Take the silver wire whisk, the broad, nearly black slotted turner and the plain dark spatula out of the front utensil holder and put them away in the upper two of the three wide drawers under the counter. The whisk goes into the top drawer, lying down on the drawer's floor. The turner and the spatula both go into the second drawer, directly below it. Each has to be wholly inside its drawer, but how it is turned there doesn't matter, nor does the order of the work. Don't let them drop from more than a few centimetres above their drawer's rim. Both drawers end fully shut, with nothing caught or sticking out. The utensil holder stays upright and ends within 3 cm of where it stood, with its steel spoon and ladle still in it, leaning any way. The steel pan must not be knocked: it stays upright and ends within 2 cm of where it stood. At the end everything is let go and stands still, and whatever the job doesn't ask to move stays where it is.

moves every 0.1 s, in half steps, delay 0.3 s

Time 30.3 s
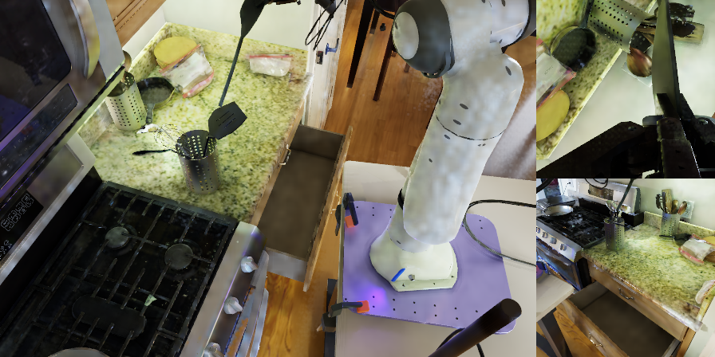C554 R492650502421562505441428464004e572589385

R597612435453510476496
R584632440459506476496
R572642447466504478496
R558658461474504480496
R545670471480504483496
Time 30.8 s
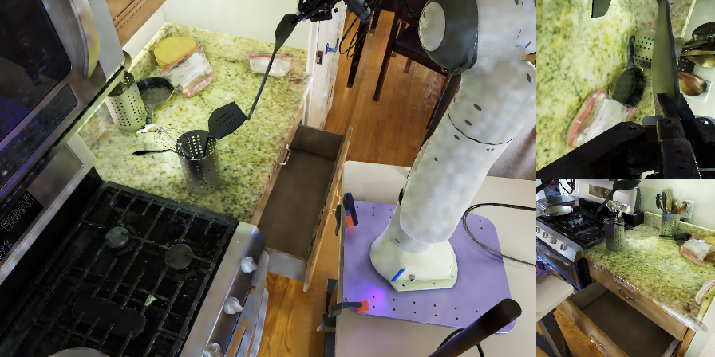C554 R516663494428569493431428495004e579588383

R532680481489502486496
R523684491494500492496
R518688498500502494496
R517692503503502494496
R518696504503502494496
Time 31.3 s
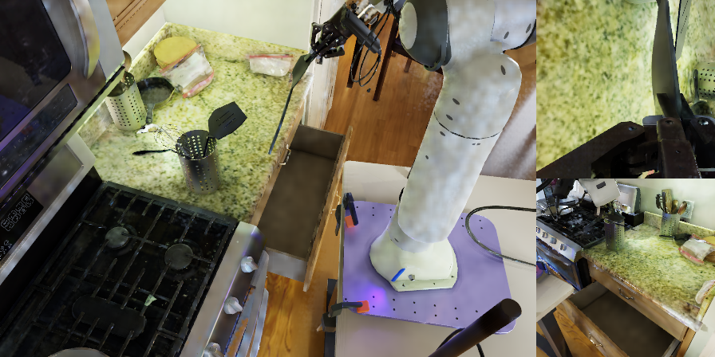C554 R525687488434574485425434506004e573590388

R520696505504502493497
R521698507506502491496e424578591
R524696507506502491496e436584591
R524694507506502491496
R524690507504502493496
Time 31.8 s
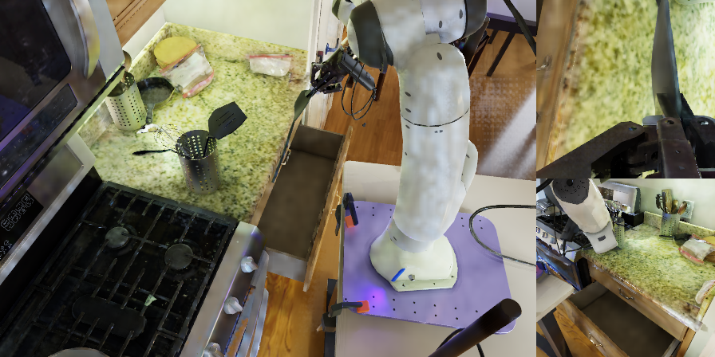C554 R527719486435574484424435508004e556599401

R523688511504502493496
R524690513506502491496
R524692513506502491496
R524694513506502491496
R523692511504502490496e491630578
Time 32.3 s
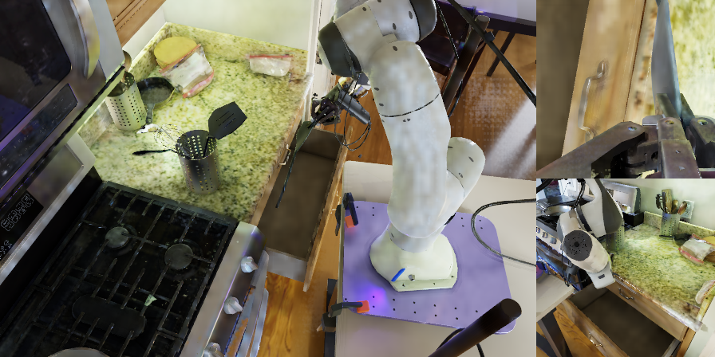C554 R531752484436575484423437510004e546615416

R520692511504502490496e498632571
R511684511503502489496
R506678511503502489496
R497672511501504484496
R487668510501504482496
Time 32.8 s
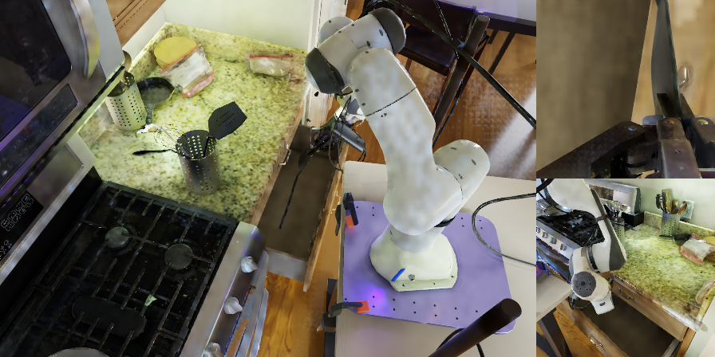C554 R533784483439577484421440512004e542637429

R482662507500506480496
R477658509497508480496
R483644509498508482496e497616506
R490632510500506483496e506610503
R499610513501506487496
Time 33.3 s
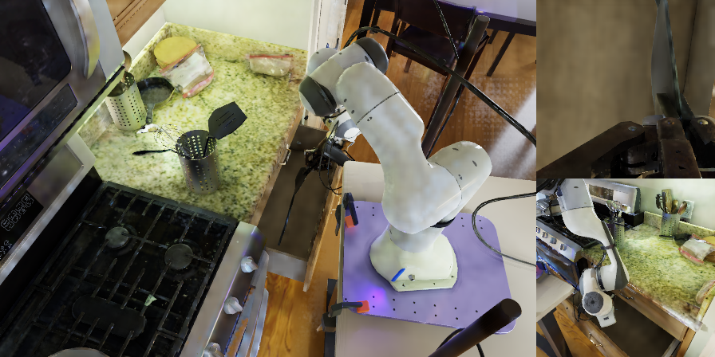C554 R530814482444581482417446515004e540660435

R506592517503506491496
R513570518504506493497
R513556518504506496496
R511540517504506496496
R509528514504506496496
